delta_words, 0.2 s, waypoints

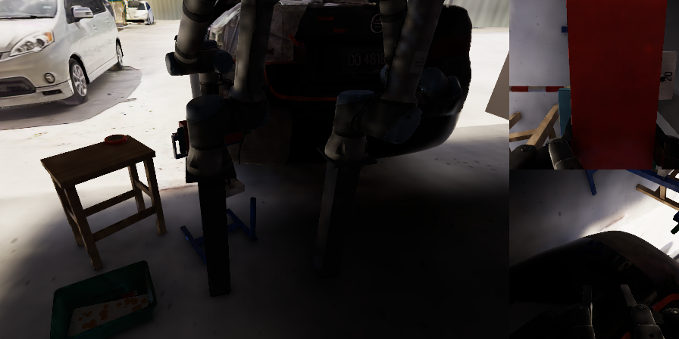R 499 431 1186, -69 59 42, -71 -65 -25, 27. L -180 440 1187, -1 100 1, 57 1 -82, 61. Camera 1096, 0 49 87, 100 0 0

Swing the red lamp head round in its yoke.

R right 0 tipaway 0 close 1 L left 2 up 2 away 2 cw 1 close 40
